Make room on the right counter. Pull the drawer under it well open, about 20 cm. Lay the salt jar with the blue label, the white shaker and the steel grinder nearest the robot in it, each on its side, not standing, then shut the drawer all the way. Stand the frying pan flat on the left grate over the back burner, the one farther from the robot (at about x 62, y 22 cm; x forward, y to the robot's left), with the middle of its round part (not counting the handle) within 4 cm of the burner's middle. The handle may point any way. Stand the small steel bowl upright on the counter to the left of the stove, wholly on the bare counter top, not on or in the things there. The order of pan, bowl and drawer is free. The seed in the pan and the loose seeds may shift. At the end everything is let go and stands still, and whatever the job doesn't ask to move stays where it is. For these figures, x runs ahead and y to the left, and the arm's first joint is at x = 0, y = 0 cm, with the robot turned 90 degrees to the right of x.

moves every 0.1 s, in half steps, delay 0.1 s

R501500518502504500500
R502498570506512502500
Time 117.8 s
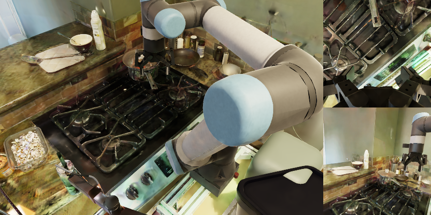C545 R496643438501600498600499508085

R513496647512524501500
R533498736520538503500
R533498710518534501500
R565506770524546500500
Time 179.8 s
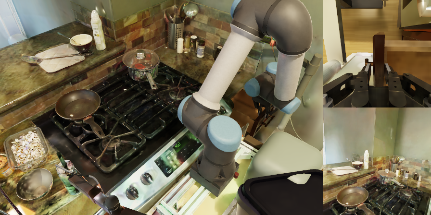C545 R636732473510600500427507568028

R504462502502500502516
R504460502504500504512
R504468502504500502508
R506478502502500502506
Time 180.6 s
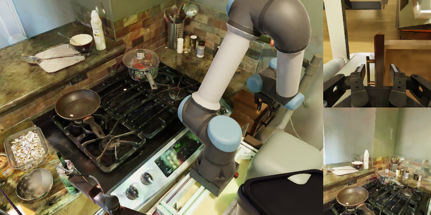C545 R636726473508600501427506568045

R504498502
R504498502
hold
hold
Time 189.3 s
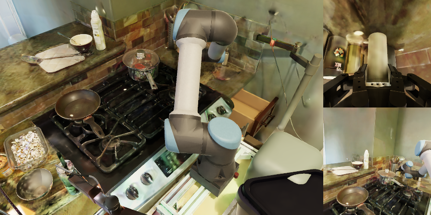C545 R531695602484558580402499480036

R506466468502512500490
R504468474502508500490
R506466472502510500490
R506464470502512500490
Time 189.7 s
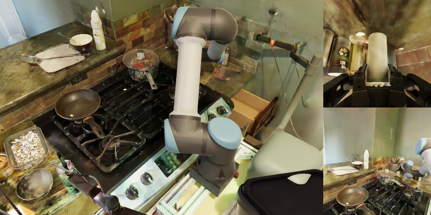C545 R531693598487558580401499485036

R504468474502510500490
R506466472502510498490
R506466468502512498490
R506470474502510498490
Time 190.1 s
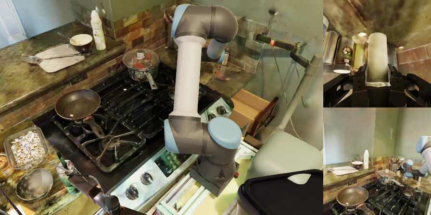C545 R532691595491558581401499489036

R506468470502510500490
R506466468502512500490
R504470474502510500490
R503474480502506500490
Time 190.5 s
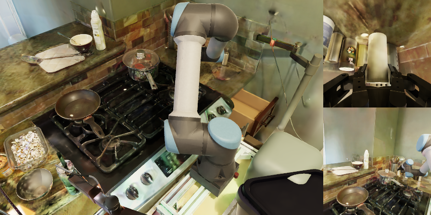C545 R533688592494558581400500493036

R503478488
R502482494
R502484496
R502486498
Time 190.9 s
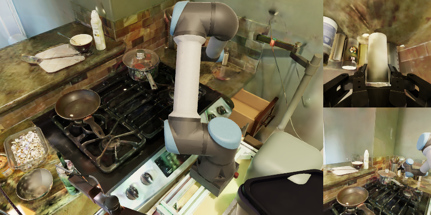C545 R533687590496558581400500495036

R502488498
R502492498
R502496500
hold
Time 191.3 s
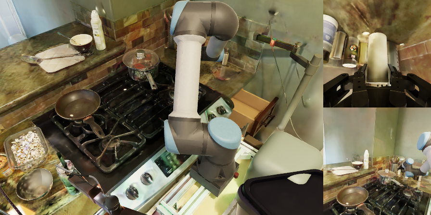C545 R533685590496558582400500495036

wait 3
R508502499498504502490
R530504494496510506490
R563508484493520514490
R604512469488532525490
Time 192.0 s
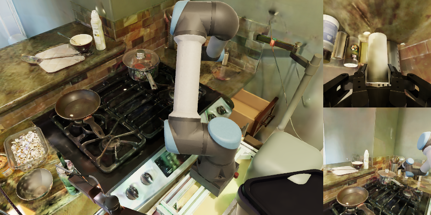C545 R534685589497558582400499497036

R647514453484546533490
R684518434481560543490
R715522410477574552490
R737526387476586560490
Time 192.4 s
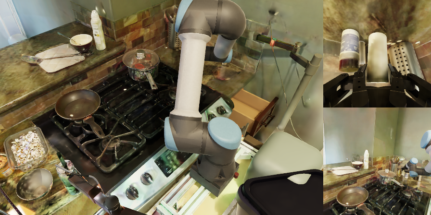C545 R550687585503563578402487514036

R686522404481570547490
R695524385481578551490
R700528363483586555490
R716532334482600561490
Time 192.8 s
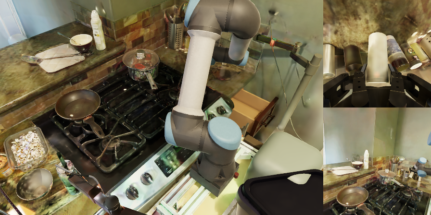C545 R576690572512571570417469546036

R672526361487582549490
R670530341487590553490
R663532323487598553490
R666536297488608559490
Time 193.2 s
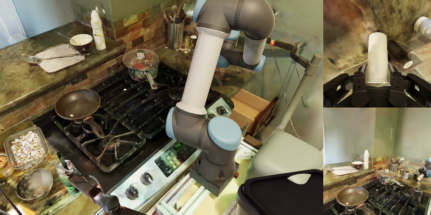C545 R599693554519579559449457574036

R626528336491588547490
R617530324491590547490
R603530321493592545490
R596534310493598547490
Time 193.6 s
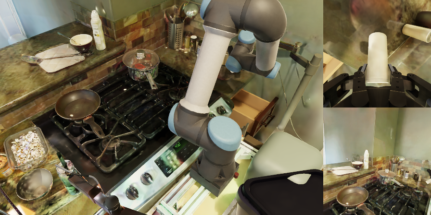C545 R616696533523585547492454588036

R584534306493598545490
R569532317495594540490
R552528338494582534490
R536524367496568528490
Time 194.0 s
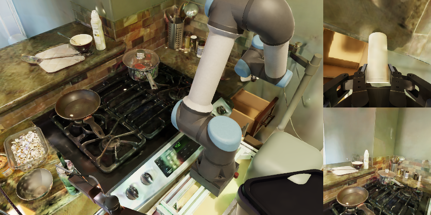C545 R627700511523591535535459584036

R522518404497550520490
R512512437499532514490
R506508464499518508490
R503504482498510504490
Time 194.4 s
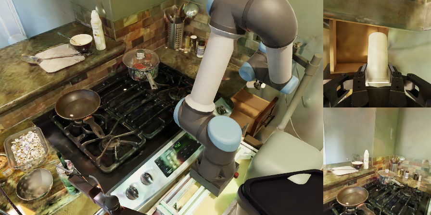C545 R631702498522593529556464574036

R499502490
R498502496
hold
hold
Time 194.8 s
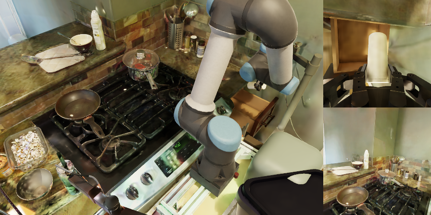C545 R631703496522594527560465572036

hold
R502512504502500504490
R509544517511502509490
R516590533521504521490
R523638547532508530490
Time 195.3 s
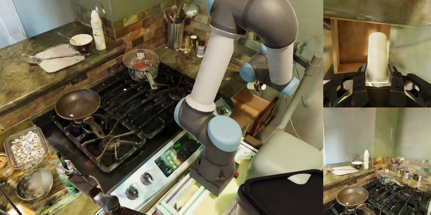C545 R631703496521594528560465572036

R525674553543512539490
R521692549549514545490
R513692539549514545490
R504670528547512541490
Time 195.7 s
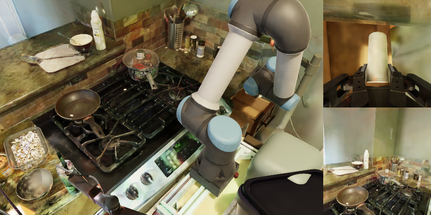C545 R634723502508590542569465563036

R499632516536510532490
R497588510525506520490
R498552504515504511490
R500528504508502505490
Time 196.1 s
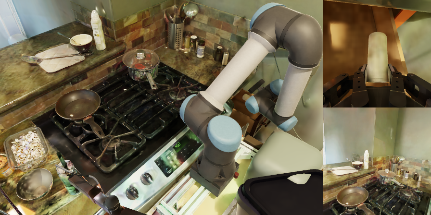C545 R634740505498583556577466554036

R500514502
R502508502
R502504502
R502504502
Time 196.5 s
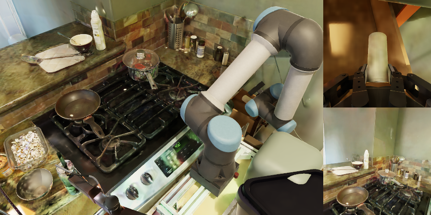C545 R634742505497582558578466553036

hold
hold
hold
hold
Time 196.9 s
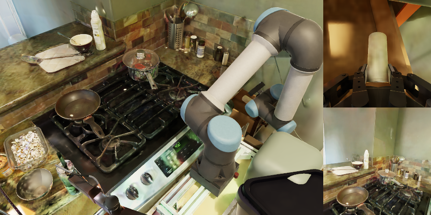C545 R634743505497581558578466553036

hold
R495506508502498502490
R487512517
R487512517
R483516523504496502490
R480520525504494502490
R483516521504494502490
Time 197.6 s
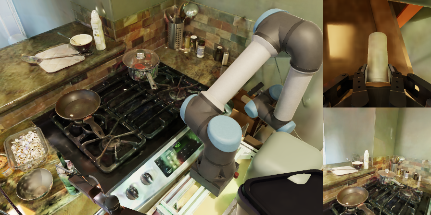C545 R633744507496581559577466553036

R482518525504494502490
R480520527504494502490
R481516523504496502490
R480520525504494502490
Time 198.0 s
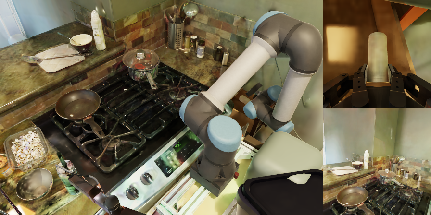C545 R631746510494580560577465554036

R478522527504494504490
R481518523504496502490
R480520527504496502490
R478520529504494502490
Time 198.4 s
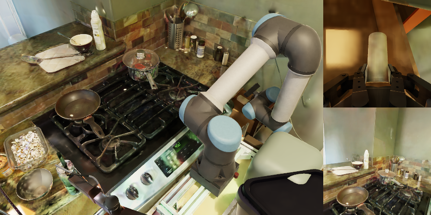C545 R629749512492579561576465555036

R481516523504496502490
R480518525504494504490
R478520527504494504490
R481518523504496502490
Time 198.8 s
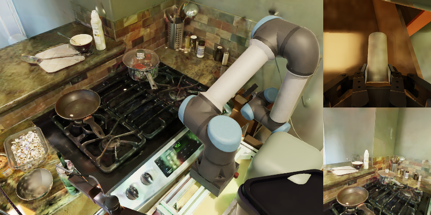C545 R627751515490577563575464556036

R480520525504496502490
R480522527504496502490
R481518523504496502490
R485522519
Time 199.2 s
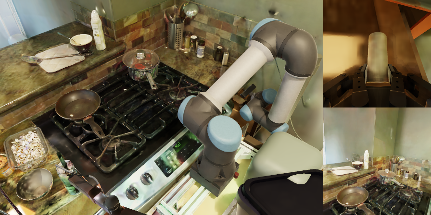C545 R625753518488576564574464556036

R487524515
R491520511502498502514
R492514506502498502513
R494508504500498502513
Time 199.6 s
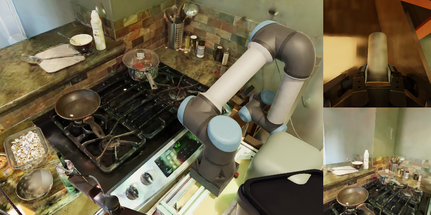C545 R624756520487575565574464557036

R494504502500498500513
R496502502500498500511
R496502500
R496502500
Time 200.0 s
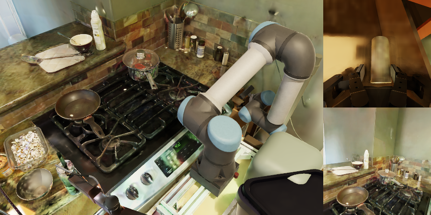C545 R624756520487575565574464557049

hold
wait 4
R504490494498502500500
R507480490
R507478490
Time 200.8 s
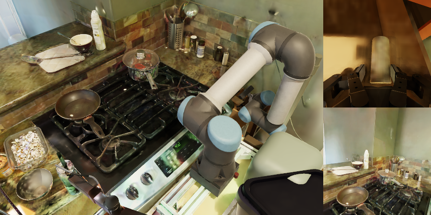C545 R624757521486575565573464557049

R515474481498504498500
R521472477496506496500
R521474477496506496500
R524472472496506496500
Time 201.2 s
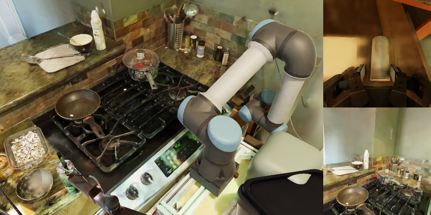C545 R624755519487576564574465557048

R526472470496506496500
R524474474496506496500
R526472472496506496500
R528472470496506496500
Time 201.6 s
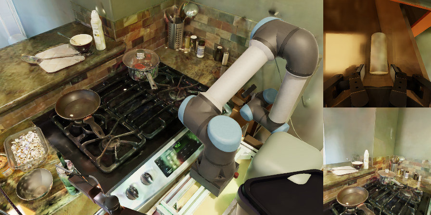C545 R626752516489577562575465556048

R524474474496506496500
R526472472496506496500
R526470470496506496500
R524472474496506496500
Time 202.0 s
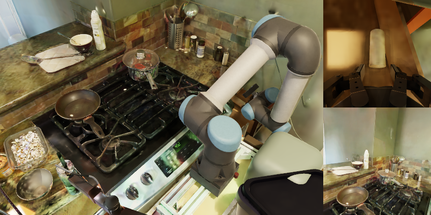C545 R628750512491579561576466556048

R526470472496506496500
R526468470496506496500
R524472474496506496500
R524470472496506496504
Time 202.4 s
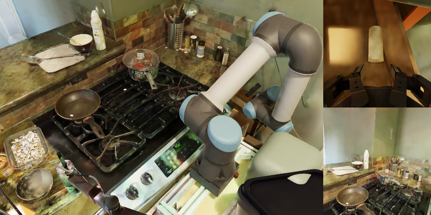C545 R630747509493580560577466555048

R526470470496506496500
R522472475496506496500
R519478481498504496500
R515482487
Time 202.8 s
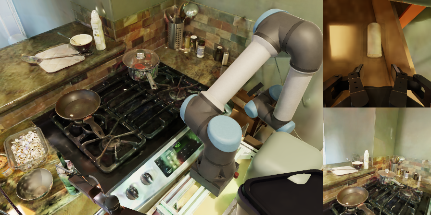C545 R632744506495581558577467554052

R511488491
R510490493
R508492496
R508492496
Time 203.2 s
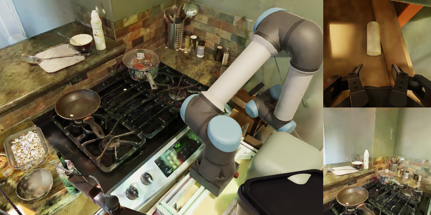C545 R633744505495581558578466554052

R506492498
R506494498
R504496500
hold
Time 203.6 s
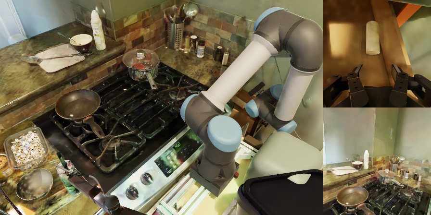C545 R634743505496581558578466553052

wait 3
R496492506498494496500
R489462523495480480500
R479416543489460461500
R462364565486436441500
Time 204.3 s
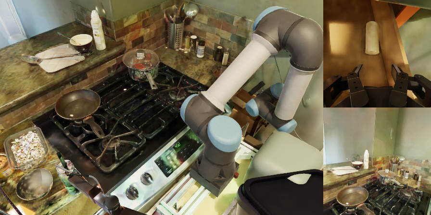C545 R634741506497582557575464555052

R443316580481418423500
R423282583478406413500
R434322564484424431500
R425320555484426431500
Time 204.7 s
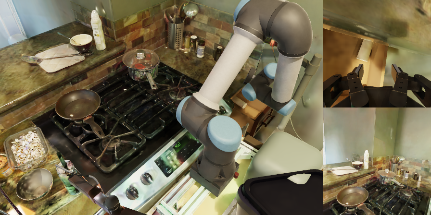C545 R630725513503585552548453574052

R424334541484434439500
R434362530487446449500
R451400521490462465500
R469438512495476478500
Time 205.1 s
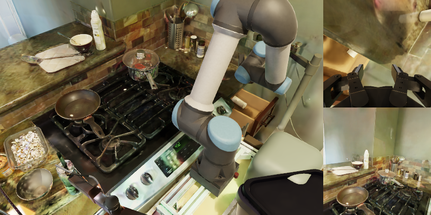C545 R620702519513587548507451587052

R482466507497486488500
R490484505500494494500
R494492504
R496496504
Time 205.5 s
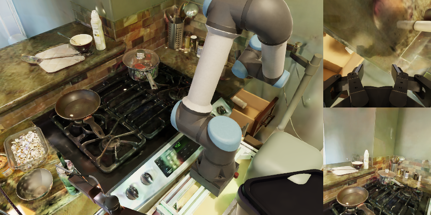C545 R618696520516586548497452588052

R496498502
hold
hold
hold
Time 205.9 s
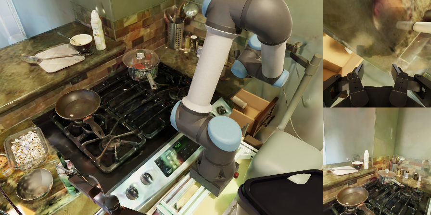C545 R617696521516586548496452588052

R498500506500496500500
R494496526502486494500
R483492555503472484500
R468488590504454472500
R450484623507438459500
R430482655511422449500
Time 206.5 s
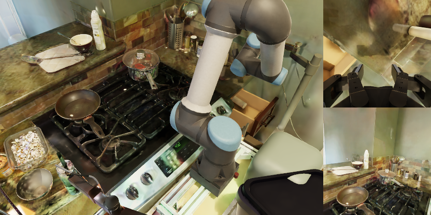C545 R615694526516585551484451586052

R407478676512412439500
R382478692516404433500
R358478699517400427500
R338480697519398423500
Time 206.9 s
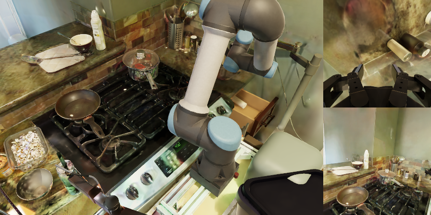C545 R605691547516578561445456571052

R323482688521400423500
R316486672521406425500
R319488650522416429500
R332492625520428437500
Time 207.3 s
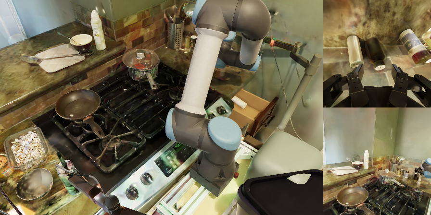C545 R585688570511567573410475536052

R356496597519442447500
R390500569514458461500
R429504543508474475500
R459508525505484486500
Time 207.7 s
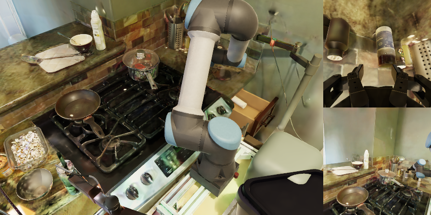C545 R567686583506559581401495510052

R479510511501492492500
R490510505
R496510502
R500510500
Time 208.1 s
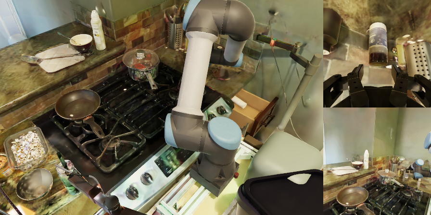C545 R563685585504557582400500505052

R500510500
R502508500
R502506500
hold
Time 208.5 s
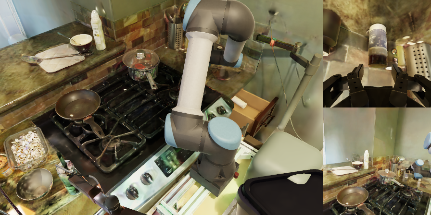C545 R563687585504557582400500505052

hold
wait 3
R500510500
R500522500
R500526500
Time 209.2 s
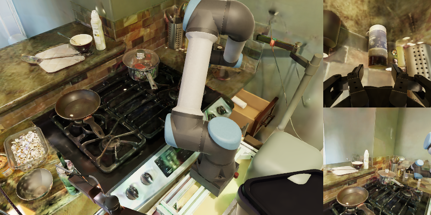C545 R563687585504557582400500505052

R500534500
R498538500
R498536500
R498538504
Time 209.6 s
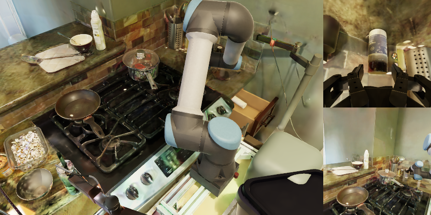C545 R563691585504557582400500505052

R499540508
R499536508
R497536514
R497534520
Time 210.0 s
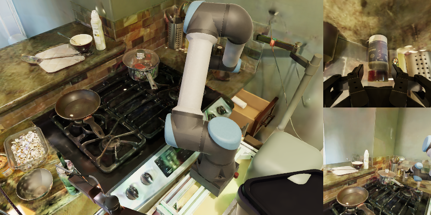C545 R563695586504557582400500505052

R497530520
R498528526
R498528530
R498524528
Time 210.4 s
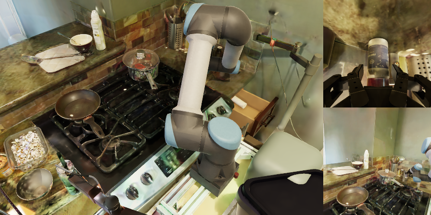C545 R564699588504557582400500505052

R498522528
R498522528
R497518520500500502478
R497512514500500502478
